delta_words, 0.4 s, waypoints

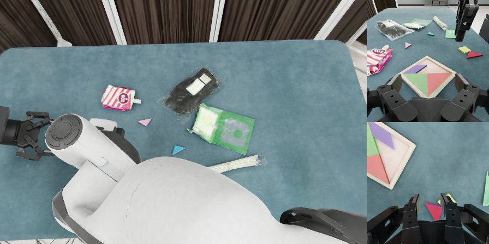R -207 744 152, 1 100 0, 99 -1 -16, 34. L -387 745 247, 89 45 0, 1 0 -100, 85. Camera 833, 0 93 37, 100 0 0

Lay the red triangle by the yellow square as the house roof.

R right 4 down 36 near 82 ccw 4 open 1
